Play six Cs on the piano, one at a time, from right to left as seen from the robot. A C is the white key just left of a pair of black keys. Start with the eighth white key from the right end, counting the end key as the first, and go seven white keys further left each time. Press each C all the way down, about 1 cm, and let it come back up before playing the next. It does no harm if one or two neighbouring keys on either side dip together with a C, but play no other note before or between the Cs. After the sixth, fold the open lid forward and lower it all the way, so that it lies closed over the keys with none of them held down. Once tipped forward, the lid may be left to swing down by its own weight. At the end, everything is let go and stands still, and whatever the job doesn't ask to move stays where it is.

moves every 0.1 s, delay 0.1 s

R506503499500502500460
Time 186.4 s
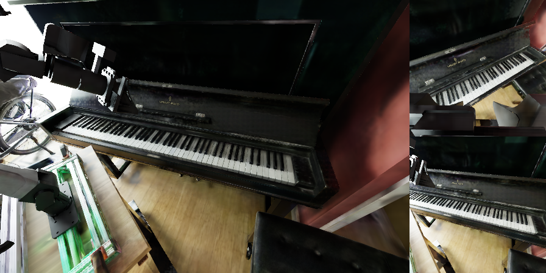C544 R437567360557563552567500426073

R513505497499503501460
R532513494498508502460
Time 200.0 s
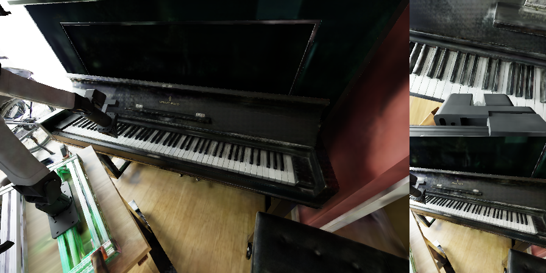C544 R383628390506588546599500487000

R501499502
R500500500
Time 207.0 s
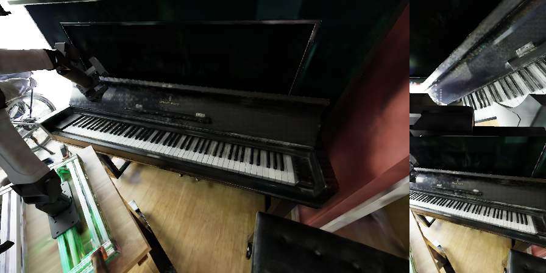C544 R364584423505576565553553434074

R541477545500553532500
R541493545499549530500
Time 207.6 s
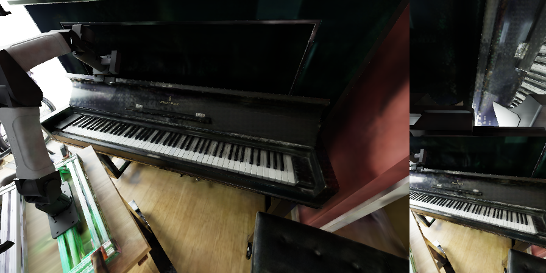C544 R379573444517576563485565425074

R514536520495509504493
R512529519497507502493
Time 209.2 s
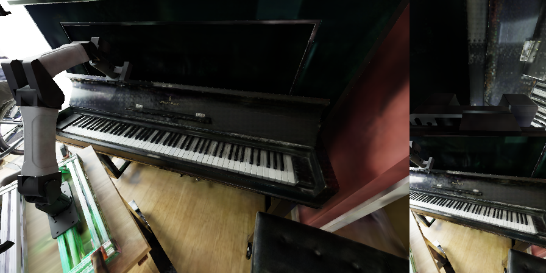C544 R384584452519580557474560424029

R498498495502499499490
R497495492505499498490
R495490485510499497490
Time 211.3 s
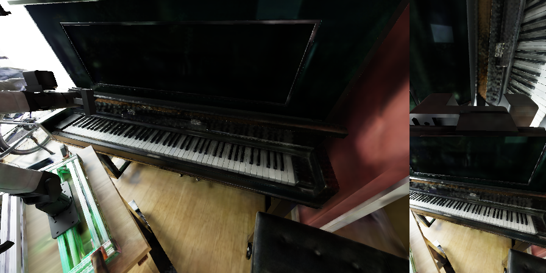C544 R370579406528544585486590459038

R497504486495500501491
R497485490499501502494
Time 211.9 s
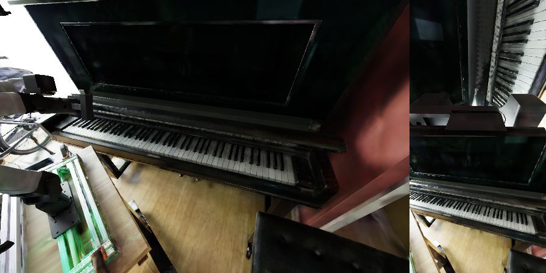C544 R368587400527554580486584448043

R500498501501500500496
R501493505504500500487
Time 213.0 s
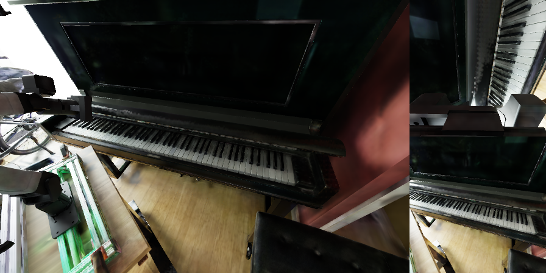C544 R367589397526559577487581443045

R494460475509502500500
R494443478514503501500
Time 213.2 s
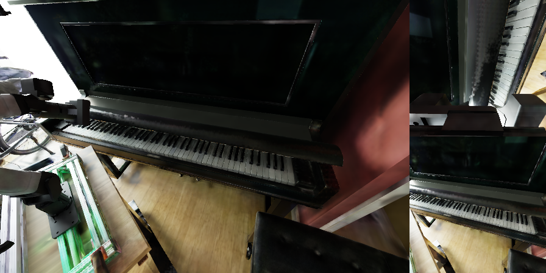C544 R365594390525566571489574434044

R497426494523506502532
R500500500500500500533
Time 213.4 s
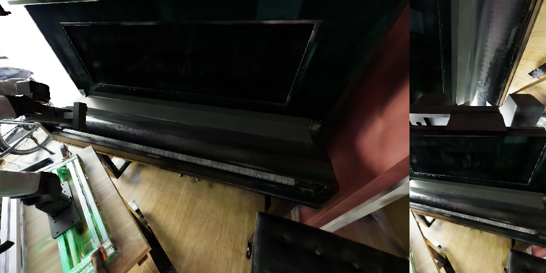C544 R365596386525569567491571430048

R500500500500500500520
R502521503493500500500
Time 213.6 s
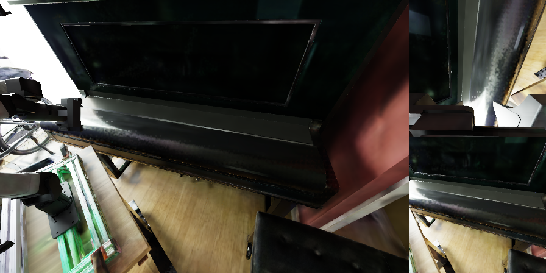C544 R364591385525565572491576435075

R499518498494499499500
R497500498
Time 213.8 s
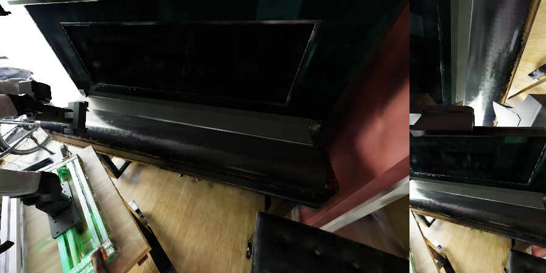C544 R365597386527570566490570430074

R497495499502498501500
R497495499502498501500
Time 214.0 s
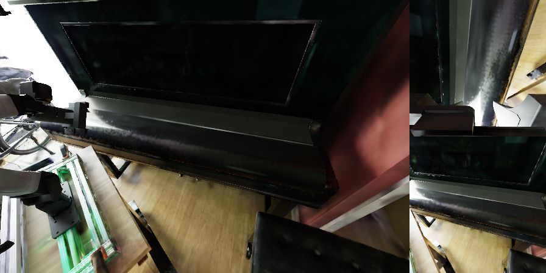C544 R365598386527570565490570429074

R495485496502498501500
R495477492502498501500
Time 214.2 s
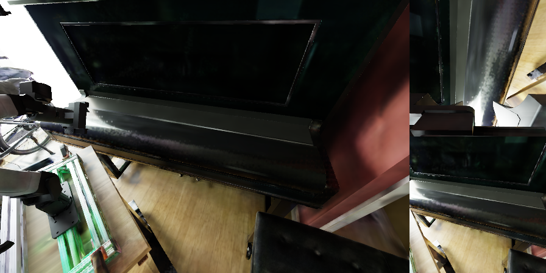C544 R365597386527570566490570430074

R494465488
R494455488
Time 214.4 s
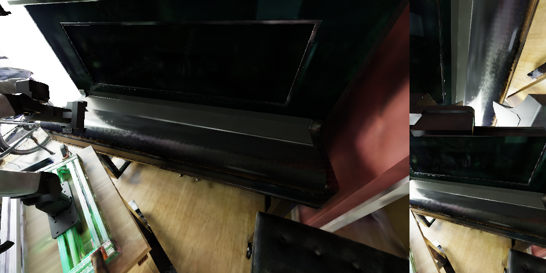C544 R365594384527570566490571430074

R493456488
R496465488
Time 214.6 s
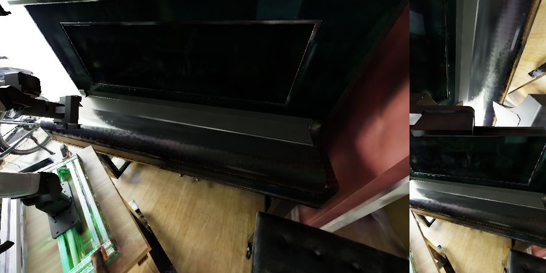C544 R364586384525568569491572431074

R499485488497501499500
R501497491496501499500
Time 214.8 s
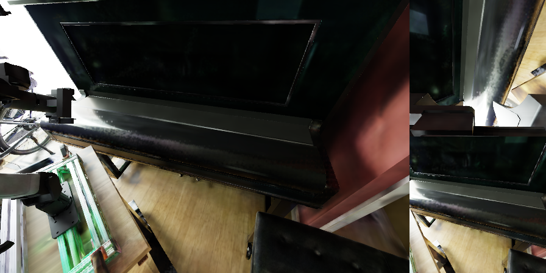C544 R363580383525567570491573433074

R502501494497501499500
R501498497
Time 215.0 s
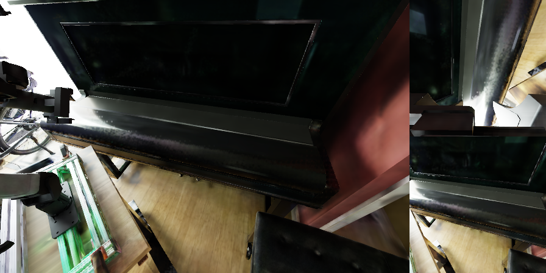C544 R363581381525569568491572431074

R500496499
R500495500
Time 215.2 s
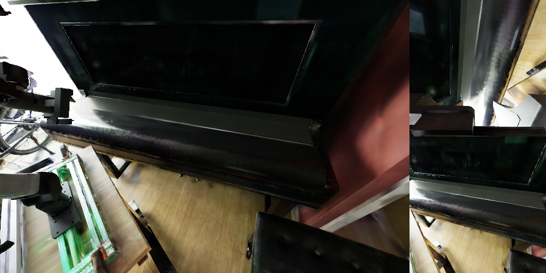C544 R363581381525570567492571430074

R500495500
R499495501
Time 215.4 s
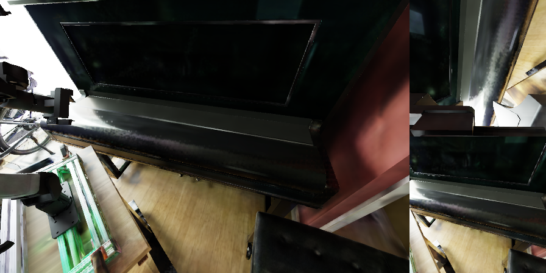C544 R363581380526570567491570430074

R500496501
R500497501
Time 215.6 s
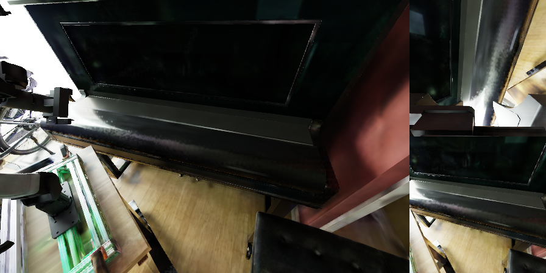C544 R363581381526570567491571430074

hold
hold
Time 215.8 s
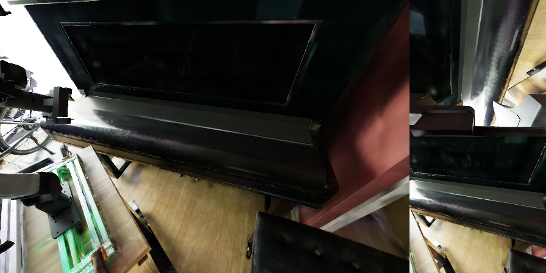C544 R363580381526569567491571430074

hold
hold
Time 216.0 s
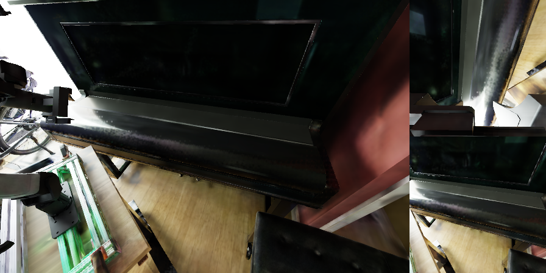C544 R363580381526569567491571430074

hold
hold
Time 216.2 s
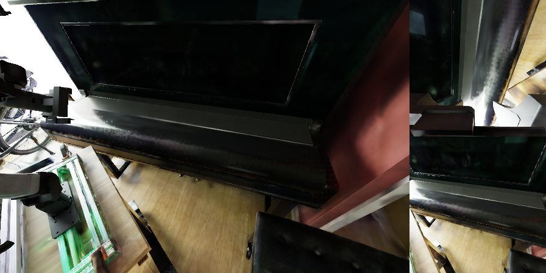C544 R363580381526569567491571430074

hold
hold
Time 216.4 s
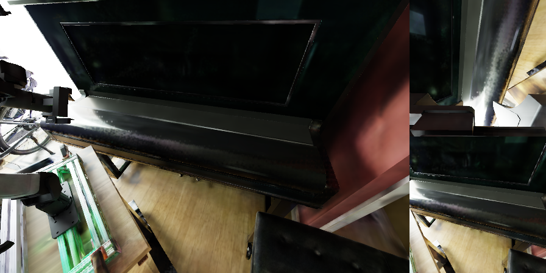C544 R363580381526569567491571430074

hold
hold
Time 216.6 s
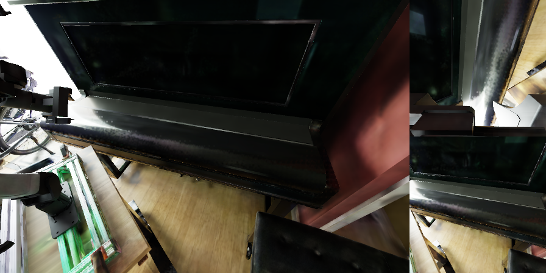C544 R363580381526569567491571430074

hold
hold
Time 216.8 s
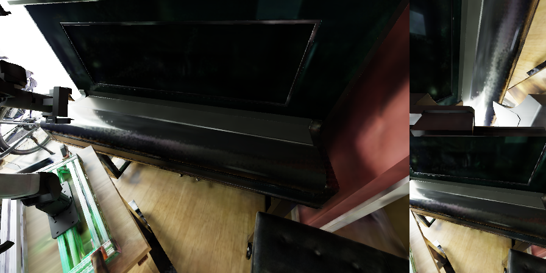C544 R363580381526569567491571430074

hold
hold
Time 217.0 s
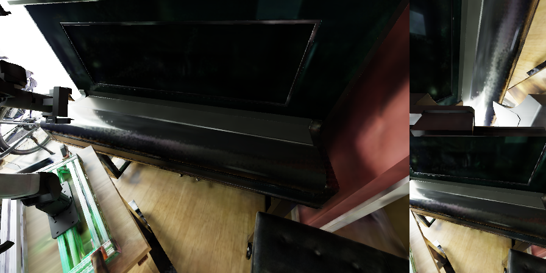C544 R363580381526569567491571430074

done
